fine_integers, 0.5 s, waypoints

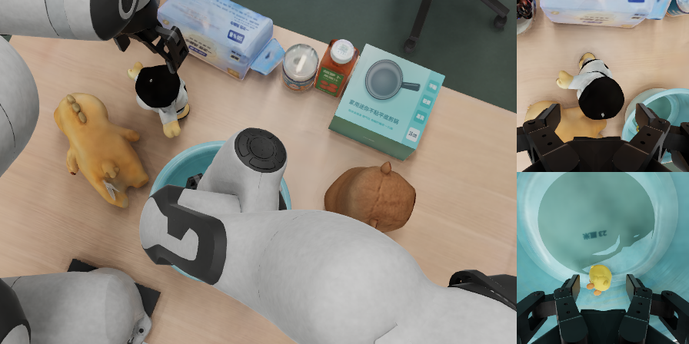R 195 136 49, -31 23 -92, -67 -74 4, 55. L 406 289 214, -14 -10 -99, -10 -99 11, 85. Camera 147 8 1008, 18 7 -98, 35 -94 0
19513,13580,4911,-27825,10752,5721,5477,40636,28906,21374,30252,-1674,-2068,8486

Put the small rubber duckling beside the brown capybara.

18886,14485,3170,-27578,10588,6024,5465,40844,28983,23646,30133,-1723,-2014,8500
